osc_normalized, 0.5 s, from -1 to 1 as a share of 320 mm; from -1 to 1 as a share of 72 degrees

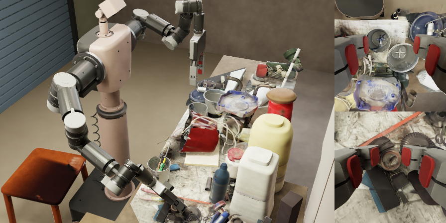R 523 -419 22, 27 46 -85, 87 -50 1, 44. L 390 278 254, -1 6 -100, 6 100 6, 100. Camera 883 -1532 1310, -29 77 -56, 94 35 0

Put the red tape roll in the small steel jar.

[0.001, -0.001, 0.055, 0.000, 0.000, 0.000, 0.17, 0.000, 0.000, 0.000, 0.000, 0.000, 0.000, -0.89]
